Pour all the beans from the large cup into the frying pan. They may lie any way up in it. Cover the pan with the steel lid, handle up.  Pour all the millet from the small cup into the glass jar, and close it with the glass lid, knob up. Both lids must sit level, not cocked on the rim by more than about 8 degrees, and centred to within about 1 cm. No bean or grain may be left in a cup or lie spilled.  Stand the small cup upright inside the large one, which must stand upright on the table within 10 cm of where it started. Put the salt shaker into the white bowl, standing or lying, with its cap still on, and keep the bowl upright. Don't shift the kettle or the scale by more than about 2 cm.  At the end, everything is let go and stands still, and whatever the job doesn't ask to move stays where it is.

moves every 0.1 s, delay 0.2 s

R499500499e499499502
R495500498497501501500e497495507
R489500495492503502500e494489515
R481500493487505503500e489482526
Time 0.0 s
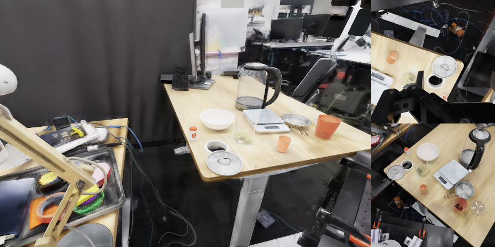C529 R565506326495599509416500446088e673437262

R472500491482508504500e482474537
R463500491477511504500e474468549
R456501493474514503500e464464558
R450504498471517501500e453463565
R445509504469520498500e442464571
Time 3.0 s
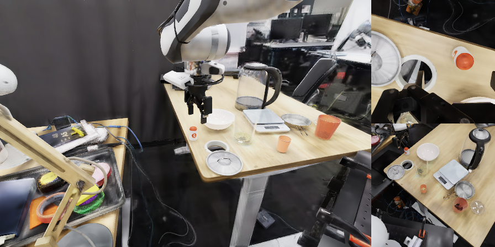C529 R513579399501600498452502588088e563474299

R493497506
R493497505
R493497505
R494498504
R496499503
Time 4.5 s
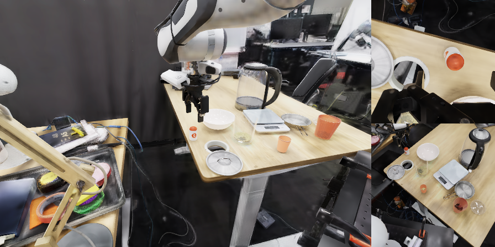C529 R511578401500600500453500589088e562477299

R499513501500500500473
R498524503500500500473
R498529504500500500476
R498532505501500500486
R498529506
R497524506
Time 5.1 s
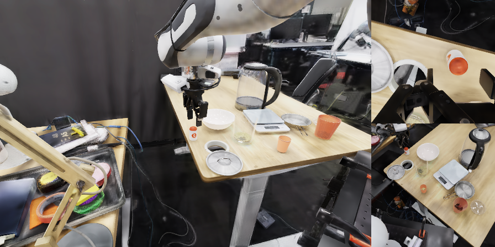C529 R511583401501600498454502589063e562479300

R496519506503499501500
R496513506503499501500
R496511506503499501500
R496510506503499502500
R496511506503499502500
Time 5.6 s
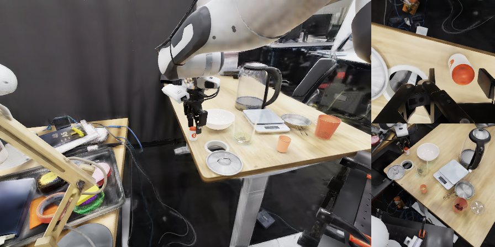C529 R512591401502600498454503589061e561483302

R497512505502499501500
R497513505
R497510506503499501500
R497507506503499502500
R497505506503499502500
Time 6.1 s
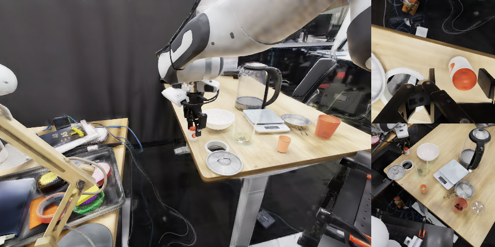C529 R511594401502600497454503589061e560485302

R497503505503499502500
R498503505503499501500
R498503505503499501500
R499503503
R500502502
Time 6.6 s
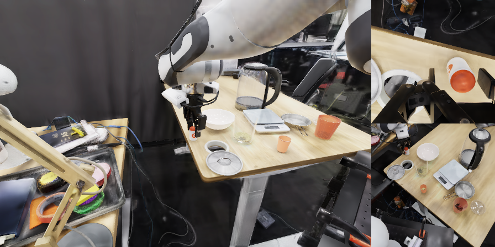C529 R511595402501600499455502589061e560486302

hold
hold
hold
hold
hold
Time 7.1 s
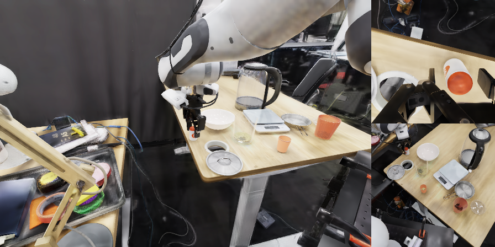C529 R510596402500600500454500589061e560486303

hold
hold
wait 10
R500499499499500500460
R500499499499500500460
R500499499499500500460
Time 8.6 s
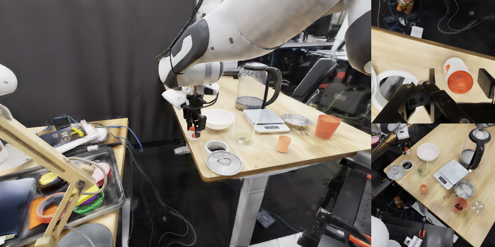C529 R511596403500600500454500589060e560486303

R500499499499500500460
R500499499499500500461
R500499499499500500468
R500499499499500500469
R500499499499500500469
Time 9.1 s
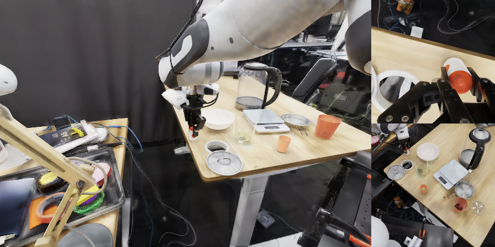C529 R511596403500600500454500589031e560486303

hold
hold
hold
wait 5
R499488500
R499476500
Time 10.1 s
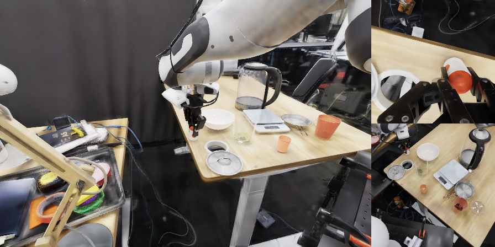C529 R511595402500600500454501589031e560485303

R502459502500503500490
R505445505501506500490
R515449513501508500490
R524458517501509500490
R529469521501510500490
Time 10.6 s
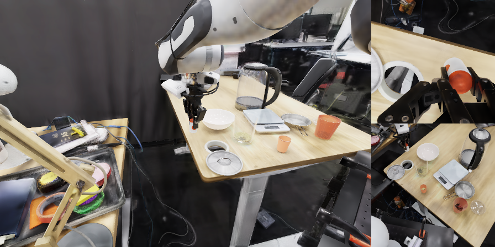C529 R511585404500600499454501589031e561481303

R533482525501510499490
R535490528501509499490
R535495531501508499490
R535498532501508499490
R534499533501507499490
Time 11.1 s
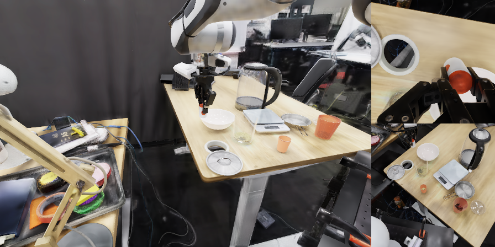C529 R521575413499600499462500592031e563475306

R534500533501506499490
R530511530501506499490
R524521526501506499490
R517527521501505499490
R507532515502504499490
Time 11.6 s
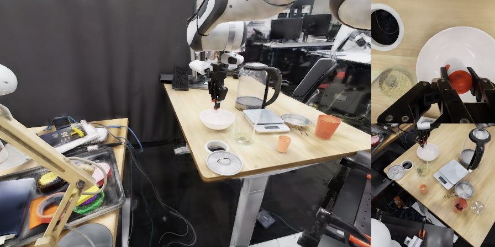C529 R535575425500600499471501596031e565475315

R499533513503504500490
R493531512504503500490
R492528512505503499490
R492523513506503499490
R493520514506503500490
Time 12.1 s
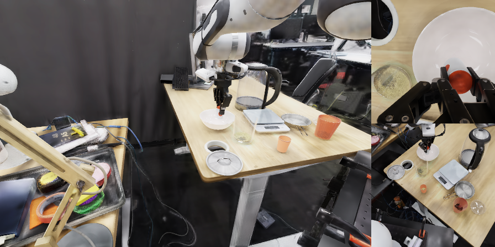C529 R541584427500600495476505597031e565478320

R493517514506503500490
R494516514505503500490
R494516514505502500490
R494517514505502500490
R494516514505502500490
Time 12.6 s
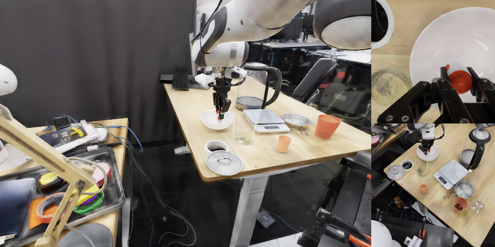C529 R541589427500600495476504597031e564481320

R494514514505502500490
R494511514505502500490
R494509514505502500490
R494508514505502500490
R494508514505502500490
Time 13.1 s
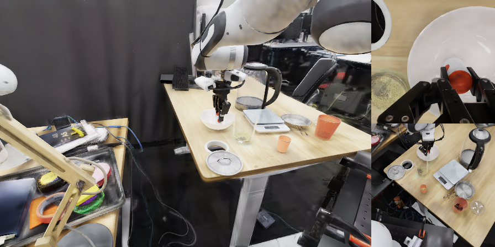C529 R541592427500600495476505597031e564483321

R496507511504502499490
R498505508503502499490
R499502505
R500499503
R501497501
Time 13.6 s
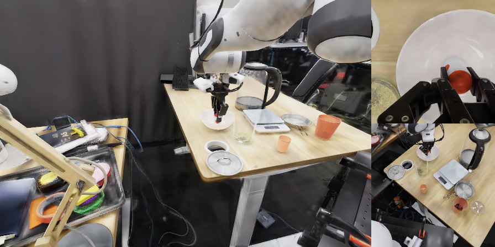C529 R539594430500600499477501597031e563485321

R501497500
R501498499
R501498498
R500499497
R500499497
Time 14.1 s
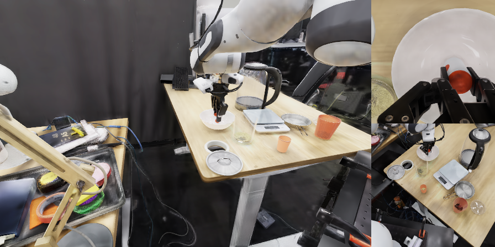C529 R539594431500600500478500598031e563486321

R500499497
R500499497
R500499497
R501499497
R501499498
R502499498
R502499498
R502500498
R501500498
R501500498
R500499498
R500499498
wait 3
R499499499500500500540
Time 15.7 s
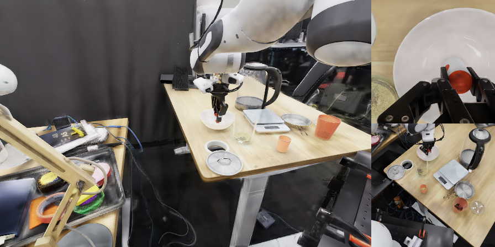C529 R539594430500600500478500598031e563486321

R499499500500500500540
R499486500500500500540
R500473500500499501540
R500454499498495506540
R501440497497490510531
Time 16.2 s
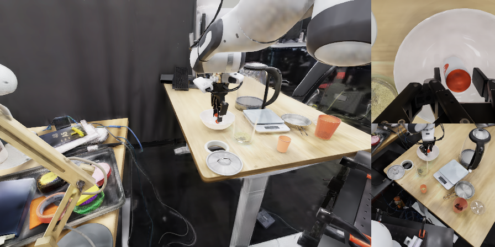C529 R539592431500600500478500598053e563485320

R515432494494485515522
R528430491493481518512
R540448489492482517500
R545466488492483516500
R547481487493484514500
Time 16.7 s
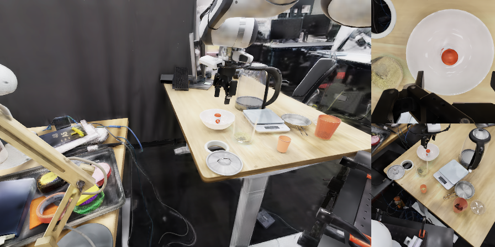C529 R543571431488599496467500594089e567473320

R535491490495487510500
R535496491496488509500
R536498492495487509500
R541500492495486510500
R535499495496489509500
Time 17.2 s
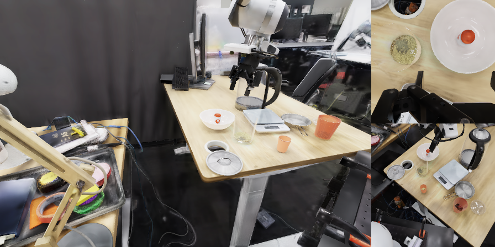C529 R559564428474595485453501589089e575460325

R537499496495489509500
R538498495494488509500
R543498494494486509500
R536499497495488508500
R537498498495488508500
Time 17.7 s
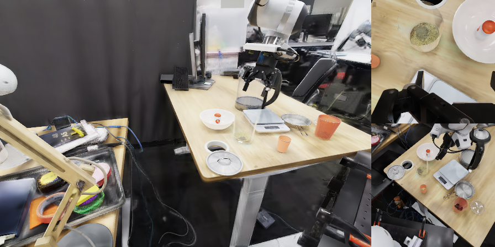C529 R574564425466591475443501582089e581457332

R539498497494487508500
R544498497493486508500
R536499501495488506500
R539499503495488506500
R541499502494487506500
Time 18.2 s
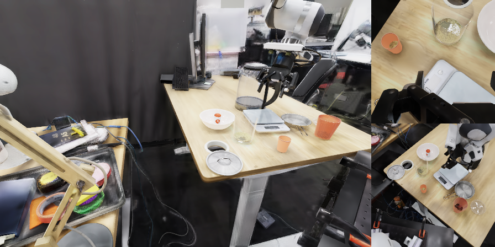C529 R588564422459584463434500575089e588456342

R546500501492486506500
R539502503494488504500
R543504504493488503500
R546507503492486503500
R551509501491484503500
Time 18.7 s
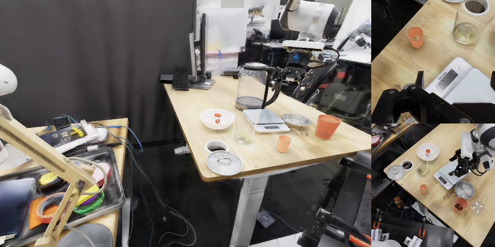C529 R602561419455576453426498567089e597458351

R544510503492487502500
R547511503492487502500
R549511502491486502500
R554510501490484502500
R545511503491486501500
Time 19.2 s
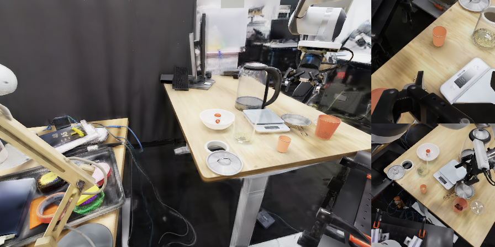C529 R616561417455567441419497559089e605463361

R547515503491486501500
R549518502490485501500
R551520501489484502500
R545520502490486501500
R539524503491487501500
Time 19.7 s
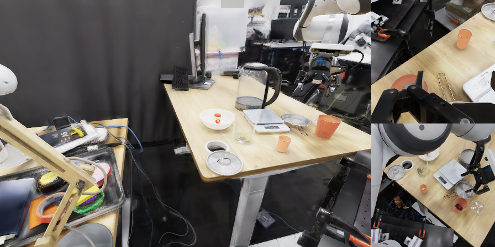C529 R631562416460558429412497548089e614471369

R532527504492488500500
R527527504493488500500
R524526504493489500500
R522523503494490499500
R521520503495491499500
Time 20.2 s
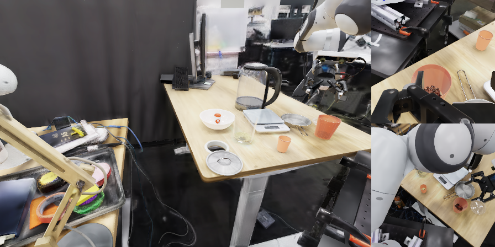C529 R641567415464550421408498540089e622481375

R519518503496492499500
R518517503496493499500
R517517503496493500500
R518517503496493500500
R516516502497494499500
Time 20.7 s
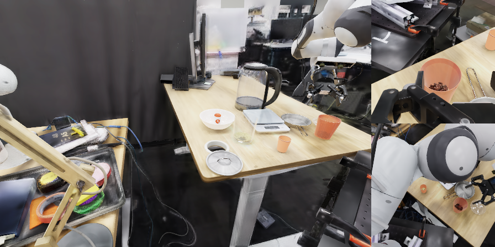C529 R644571415468546417406499535089e626488378

R514514502497494499500
R512511502498495499500
R510509502498495499500
R510509502499495499500
R510509502499495499500
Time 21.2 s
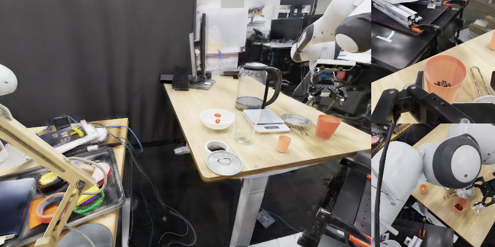C529 R646573415469544416406499534089e628492379

R509509502499496499500
R506507503
R503503503
R500500503
R498497502
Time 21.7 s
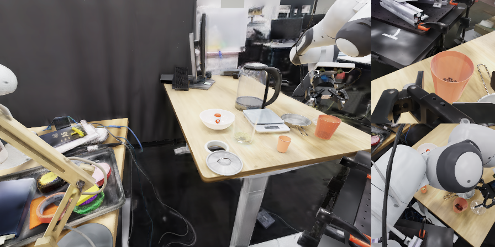C529 R649575415473543414405500530089e630495379

R498497501
R499498500
hold
hold
hold
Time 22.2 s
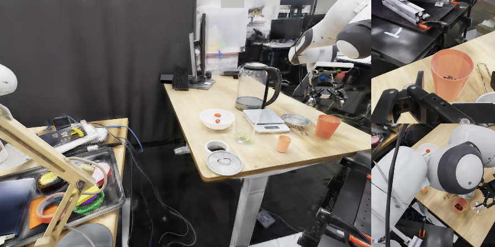C529 R649575416474543414404500529089e631495379

hold
hold
hold
hold
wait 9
R496511489
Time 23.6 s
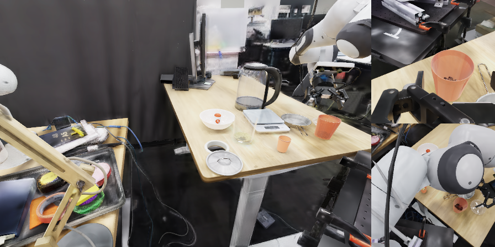C529 R649575415473543414404500529089e630495379

R493521480
R493527477
R493529477
R495526480
R497522484503500501500
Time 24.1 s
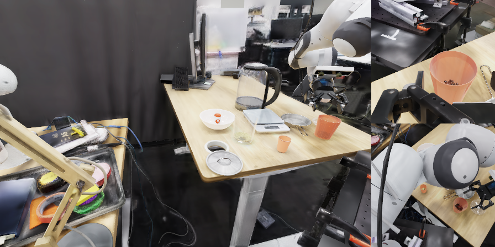C529 R647579411473542413405501530089e627494379

R498518488503500501500
R500513493504500502500
R499511496504500502500
R499510498504500502500
R499511498504500502500
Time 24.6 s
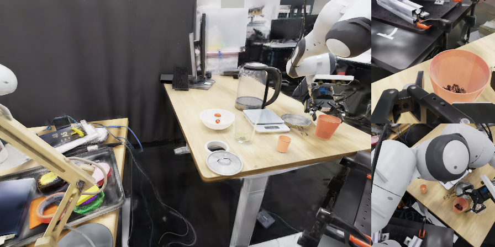C529 R645585404474541413404502529089e621494377

R498512498504500502500
R498513498504500502500
R498513499504500501500
R498511501504501502500
R498509502504501502500
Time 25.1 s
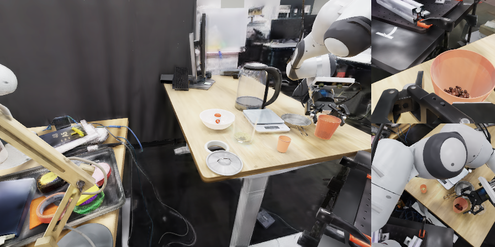C529 R645587402474541412404502529089e619494377

R499508504504501502500
R499507505504500502500
R499507505504500502500
R499506505504500502500
R499505504503500501500
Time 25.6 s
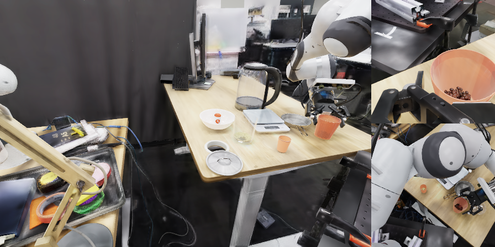C529 R645588401474541413405503530089e618494377

R499503503
R499502501
hold
hold
hold
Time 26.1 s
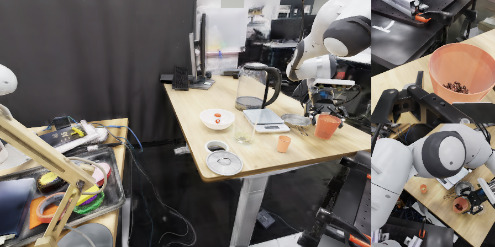C529 R645590402474544414404500530089e618494377

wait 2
R500500500500500500460
R500500500500500500460
R500500500500500500460
R500499500500500500460
R501499500500500500460
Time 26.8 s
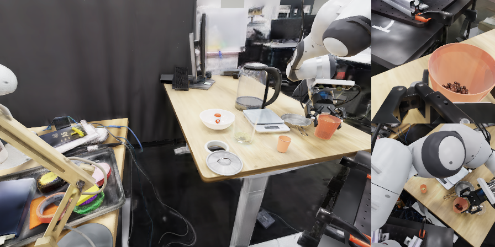C529 R644590402474544414404500529073e618494377

R501499500500500500460
R500487500502501500460
R500475501504501499490
R500461504511503497490
R501450508517505494490
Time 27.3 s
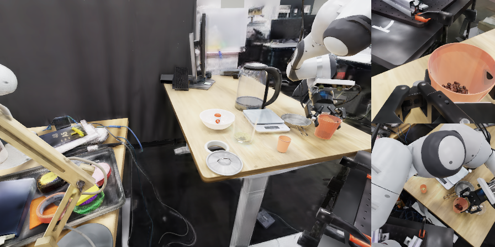C529 R644589402473544414405500530071e617492376

R498451519521506492490
R494455529523507492490
R492470537523508492490
R493482542522509491490
R496492533516508493490
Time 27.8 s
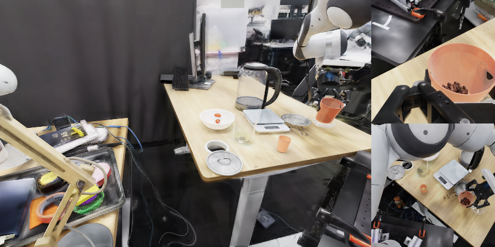C529 R645575410474564428406500534071e611476370

R497497535515508492490
R498499540516508491490
R499499535513507491490
R498498538514507491490
R497498543515507490490
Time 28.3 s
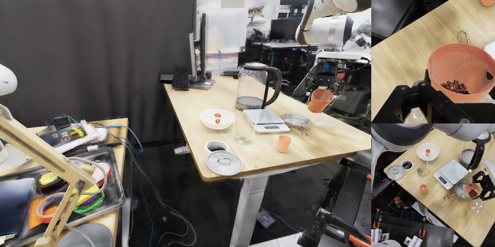C529 R643573424474581447409498541071e607468365

R498498537513506491490
R497501537513506491490
R498504535513506491490
R499506534513506491490
R500503525509504493490
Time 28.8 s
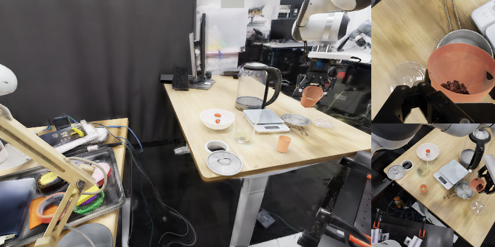C529 R642574437479591464412499547071e604468363

R501506520508503493490
R503508517507503493490
R503511516507503493490
R503511514506503493490
R503510513505502493490
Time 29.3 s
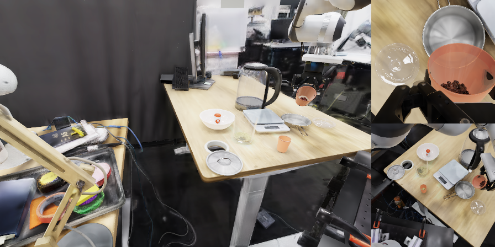C529 R641577445483596476414498550071e601468361

R503509512504502494490
R504508513504502494490
R504508513504502494490
R504507512504501495490
R503504510503501495490
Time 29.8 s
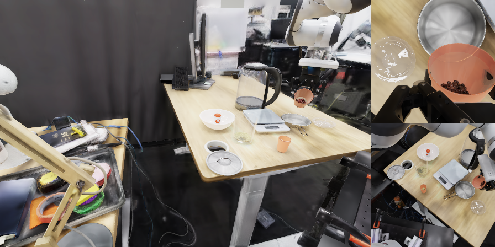C529 R640580447486597482415498552071e598469360

R502502509502500496490
R502501508501500496490
R503500508501500497490
R503500508501500497490
R503500507
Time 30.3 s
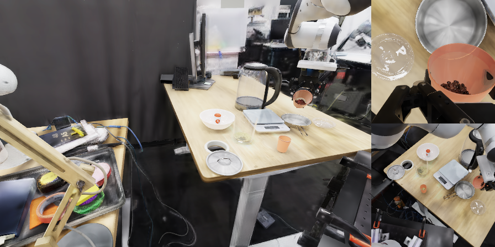C529 R641582448488598485415498553071e597470360

R502500506
R501500505
R500500504
R500500502
hold
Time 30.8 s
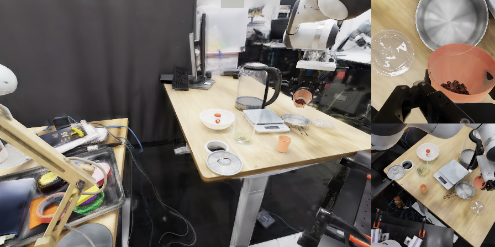C529 R641582450491599486415500553071e595472360

hold
hold
hold
hold
hold
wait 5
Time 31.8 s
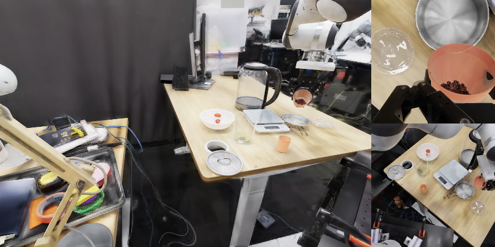C529 R642582450492599485415501553071e595473360

R499499501
R499499501
hold
hold
hold
hold
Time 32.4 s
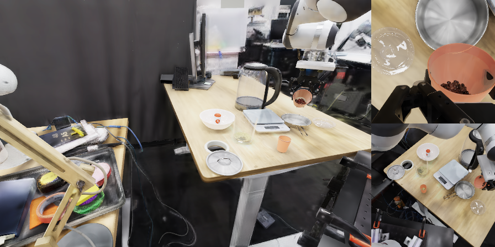C529 R642582450491599485415500553070e595473360

R498503497507500496490
R497506494514500492490
R496509489520500487490
R496511481522499484490
R498510475523498482490
R502508474524498482490
R507505476524498481490
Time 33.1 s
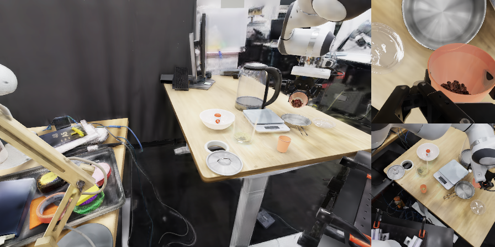C529 R638585451499600503416498555070e587472353

R510503478524499481490
R513498482521499481490
R516493486519498482490
R518490490517498482490
R518488493517498482490
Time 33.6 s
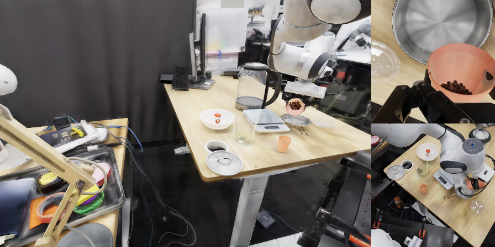C529 R634589446514595529417495555070e574474338

R518487494517499482490
R518487494517499482490
R517486494516499481490
R517486494516499481490
R517485495517499480490
